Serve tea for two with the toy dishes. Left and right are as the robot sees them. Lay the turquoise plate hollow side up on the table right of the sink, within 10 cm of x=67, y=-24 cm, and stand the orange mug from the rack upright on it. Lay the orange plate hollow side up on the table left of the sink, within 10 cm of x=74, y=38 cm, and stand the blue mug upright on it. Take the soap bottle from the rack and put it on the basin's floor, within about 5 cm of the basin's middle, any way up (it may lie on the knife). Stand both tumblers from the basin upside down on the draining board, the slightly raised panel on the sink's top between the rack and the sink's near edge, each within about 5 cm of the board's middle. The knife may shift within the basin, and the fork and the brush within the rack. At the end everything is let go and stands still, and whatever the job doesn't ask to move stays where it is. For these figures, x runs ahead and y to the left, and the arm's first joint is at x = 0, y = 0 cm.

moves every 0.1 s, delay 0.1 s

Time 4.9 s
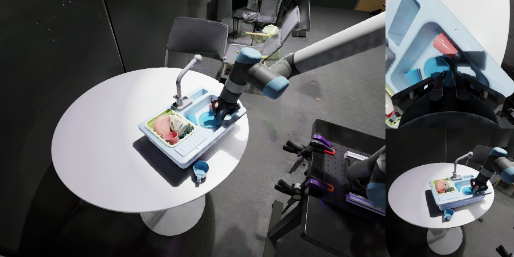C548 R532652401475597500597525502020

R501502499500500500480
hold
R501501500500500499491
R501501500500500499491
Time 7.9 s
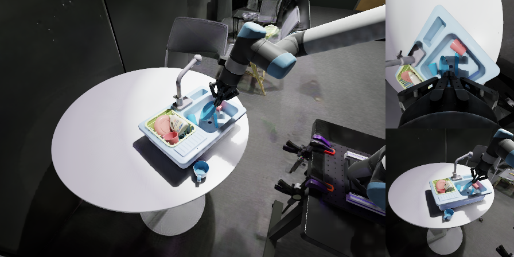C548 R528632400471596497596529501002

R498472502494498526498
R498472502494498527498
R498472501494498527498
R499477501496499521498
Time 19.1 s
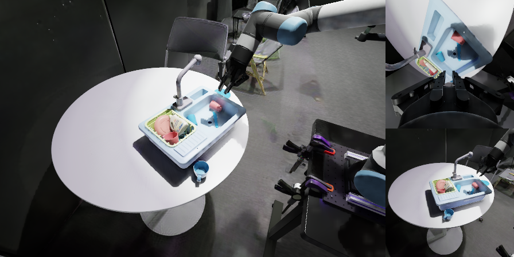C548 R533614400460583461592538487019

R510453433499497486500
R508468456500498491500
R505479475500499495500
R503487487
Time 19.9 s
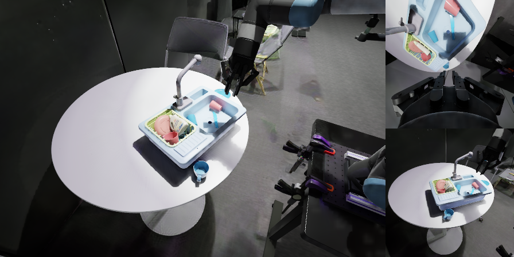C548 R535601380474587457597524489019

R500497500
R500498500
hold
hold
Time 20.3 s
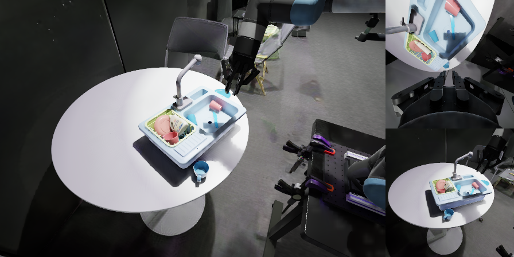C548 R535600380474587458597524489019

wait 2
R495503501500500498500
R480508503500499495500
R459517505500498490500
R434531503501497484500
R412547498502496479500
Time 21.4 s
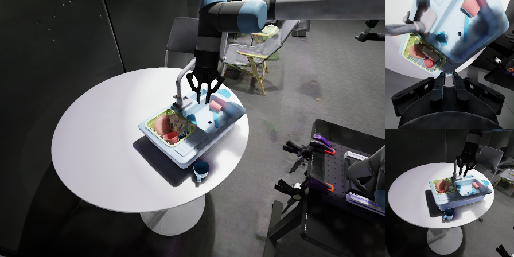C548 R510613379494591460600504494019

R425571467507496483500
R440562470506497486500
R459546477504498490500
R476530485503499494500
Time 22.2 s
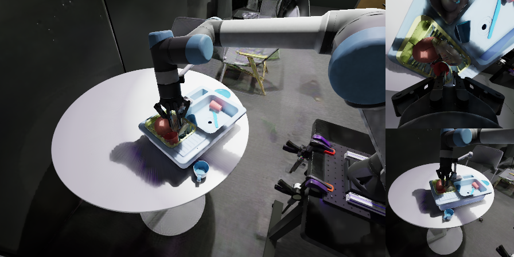C548 R488632370512593466599487497019

R500504499
R500503500
hold
hold
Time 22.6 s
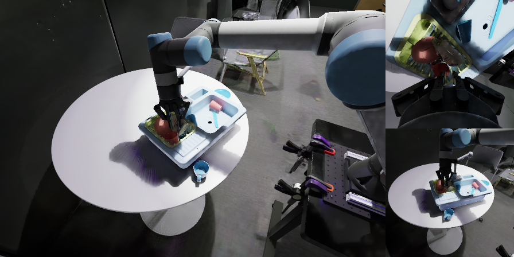C548 R487633370513593466599486497019

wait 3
R502504498500501501500
R503510496
R504512494
R504515493
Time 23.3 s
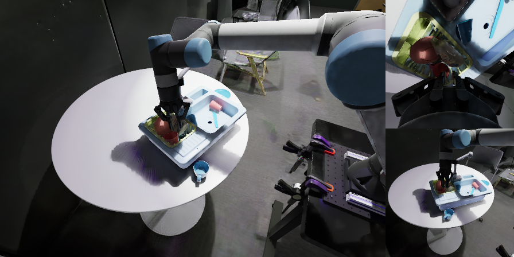C548 R488635370513593466599485497019

R503516492
R503518491
R502516492
R502513493
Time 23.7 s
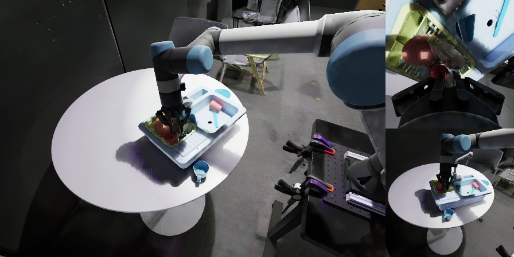C548 R489640368512593466599486497019

R501510494
R501506495
R501503497
R500501497500501500481
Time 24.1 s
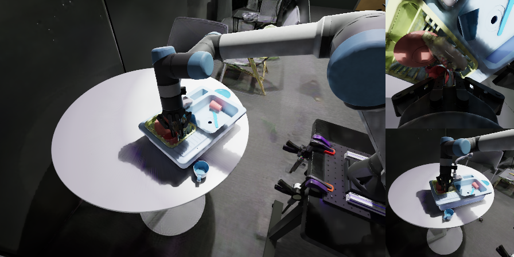C548 R489643367512593466599486497019

R500499498500501500481
R500498498500501501481
R500498499
R500498499
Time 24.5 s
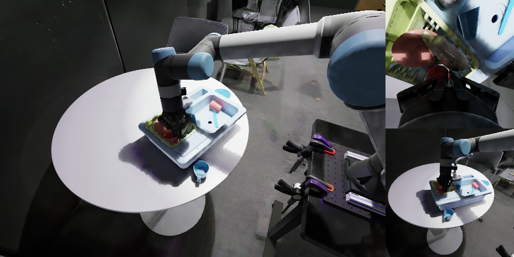C548 R489643367512593466599486496005

hold
hold
hold
hold
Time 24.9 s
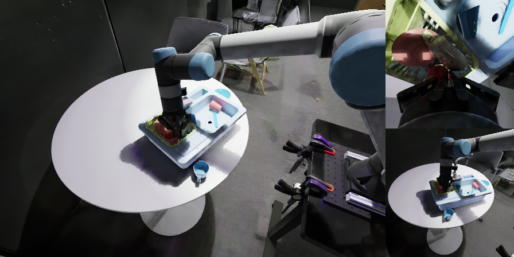C548 R489643366511593466599487496005

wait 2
R500494500
R500488500
R500482500
R499482500
R499480501
R499479501
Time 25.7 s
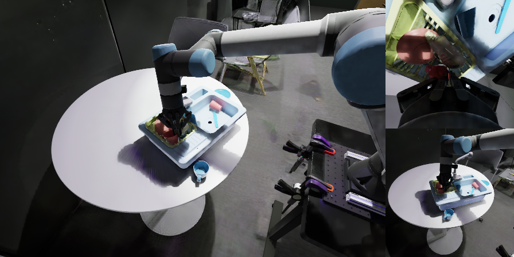C548 R489639366511593466599487496005

R500477501
R500475500
R500475500
R500480500
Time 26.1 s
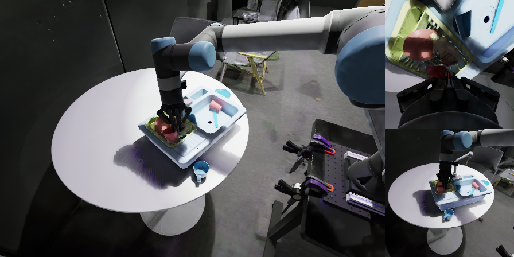C548 R489635366511593466599487496005

R499486500
R499492500
R499495501
R500497500
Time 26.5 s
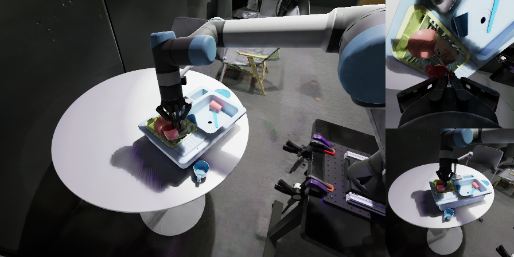C548 R489631366511593466599487496004

R500498500
hold
hold
hold
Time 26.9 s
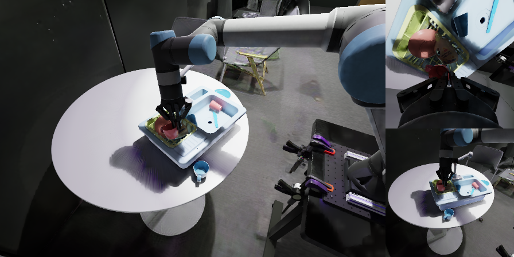C548 R489630366511593466599487496005

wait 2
R505495509501499501496
R521480531503497504496
R546459561505495509496
R576440590509493514496
R569448578508494512496
R590441587511492514496
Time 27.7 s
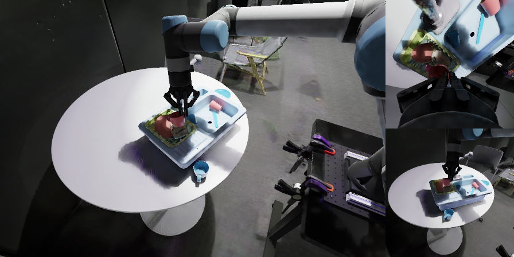C548 R498621378506595470600493499005

R570458563508494510496
R589453568511493511496
R601453566513492511496
R584463551510494508496
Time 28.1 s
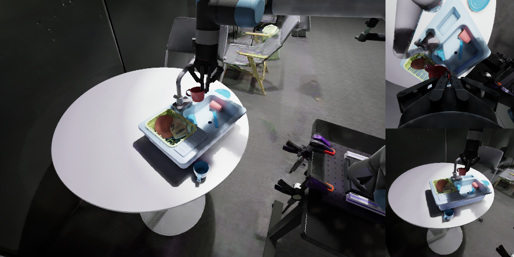C548 R514610394499597476600502504005

R584467545511494507496
R568476532509495505496
R549485522506497503496
R531492513504498502496
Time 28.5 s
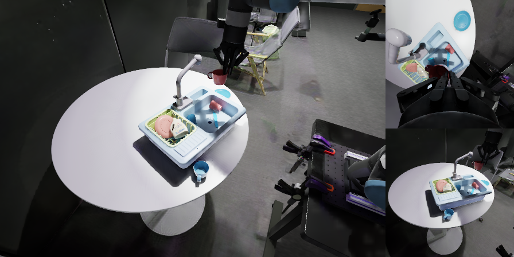C548 R537600408492599486599509510004

R517497507
R509500504
R505501502
R503502501
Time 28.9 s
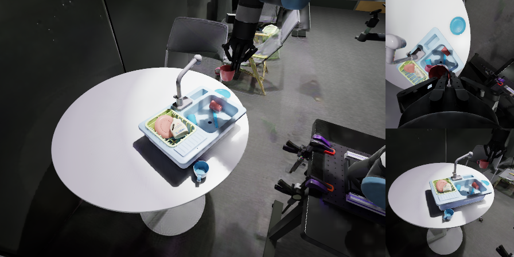C548 R542598410491599489599511512004

R502502501
R501502501
hold
hold
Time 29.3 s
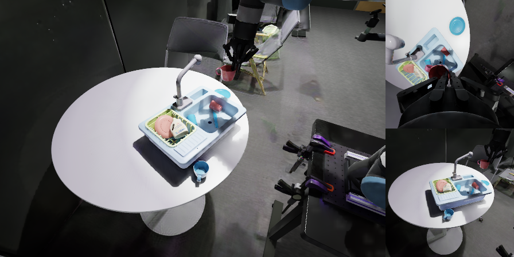C548 R543598410491599489599510512004

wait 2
R498507507
R495525528502499501496
R494552557505497502496
R495582587508496502496
R497573577507496502496
R503592591508496502496
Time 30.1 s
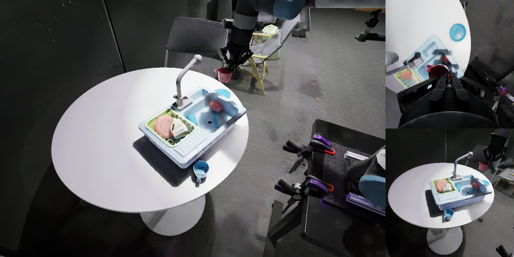C548 R542608422490599492598511514004

R511605597509496502496
R511587577507497501496
R517594579508496501496
R521589570508496500496
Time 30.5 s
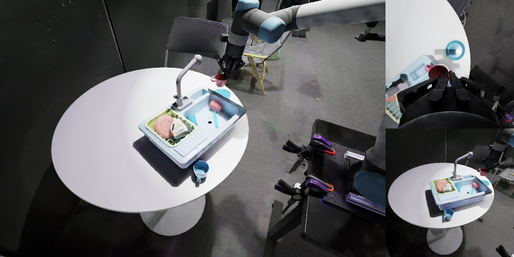C548 R543630443488599499598512518004

R520576558507497500496
R516556540505498500496
R510536524
R506520512
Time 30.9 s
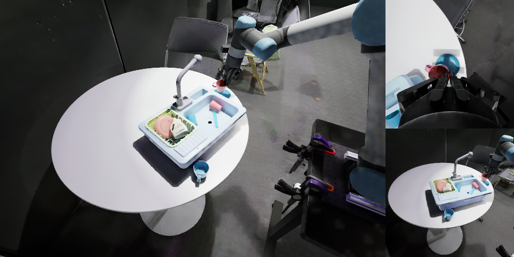C548 R547647458488599505597511521004

R503511505
R502507502
R501505501
R501504500
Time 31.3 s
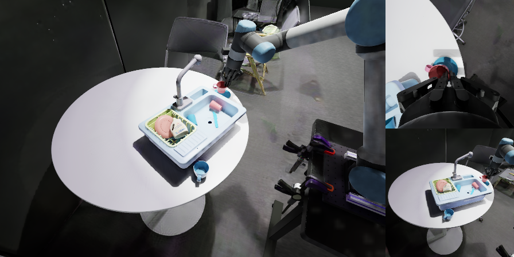C548 R548650460487599506597511522004

R500502500
hold
hold
hold
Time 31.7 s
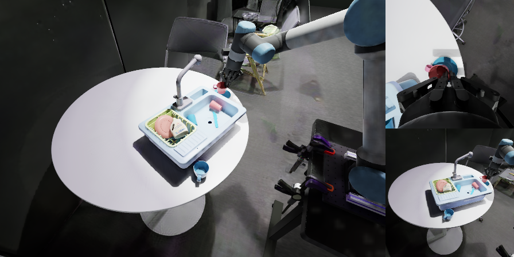C548 R549651460488599505597511522004

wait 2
R501502500500502497496
R503505500499504494496
R503509500499504494496
R502513500499504496496
R501511500500502497496
R500509499
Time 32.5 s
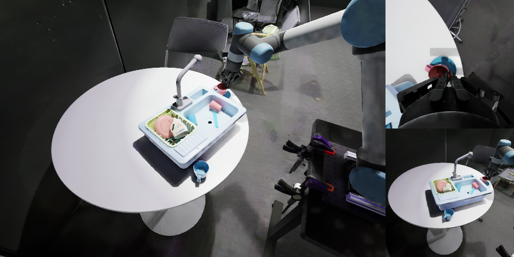C548 R549653460492600505598507519004

R499507500
R499505500
R499504499
R499503499
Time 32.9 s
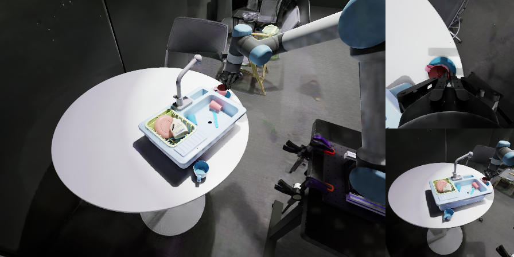C548 R550655460493600505598506518004

R499503499500500500519
R499502499500500500519
R499502499500500500519
R499501499500500500519
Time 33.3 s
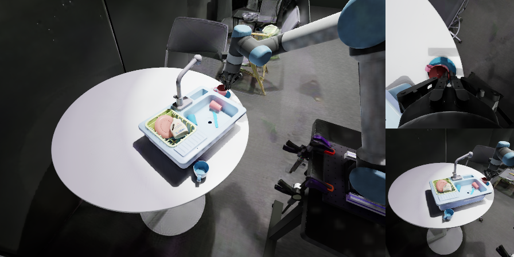C548 R549655460493600505598506518004

R499501499500500500507
hold
R500494499
R501488499
R502482499
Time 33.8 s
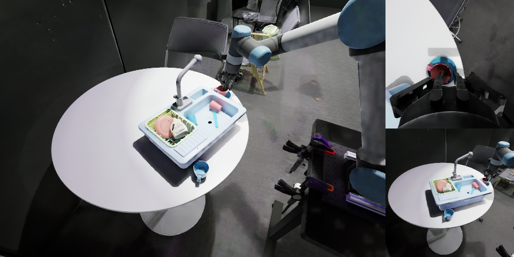C548 R549656460493600505598506518023

R502477500
R502473500
R502471501
R501473501
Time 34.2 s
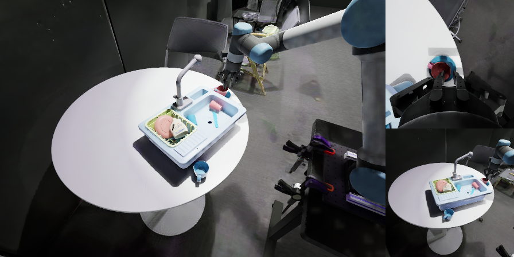C548 R550653459494600504598505518023

R500474499506495498500
R498475496511490495500
R497475494516485492500
R496475492519481490500
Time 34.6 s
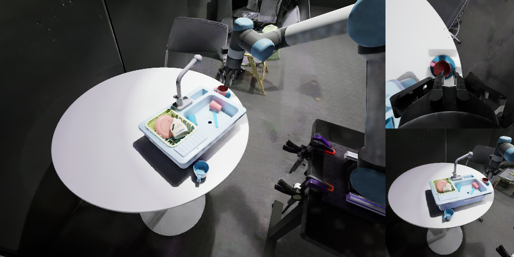C548 R550648459495600506598504520023

R495475490521479489500
R495475490521478488500
R495475489522478488500
R495475489522478488500
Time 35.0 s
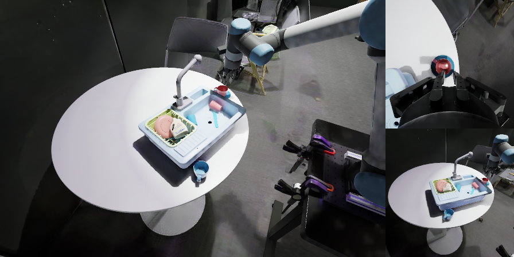C548 R549643456502597523592490537023

R494475489522478488500
R494475489522478488500
R494474489522478488500
R494474488522478488500
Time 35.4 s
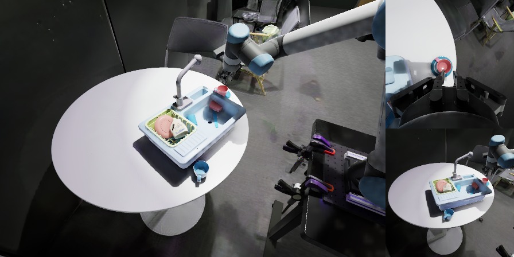C548 R547638453506591541582473550023

R494474488522479488517
R495475488522479488517
R496480491516484491517
R498484494511489494516
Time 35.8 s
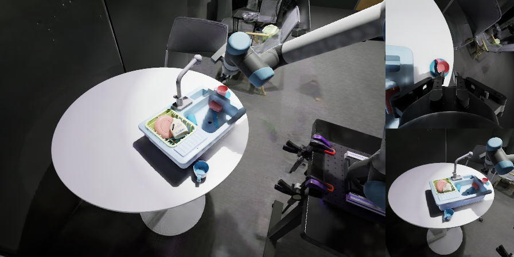C548 R546633451505582558569455557031

R499489497507494497500
R500492499504497499500
R500493500
R500494500
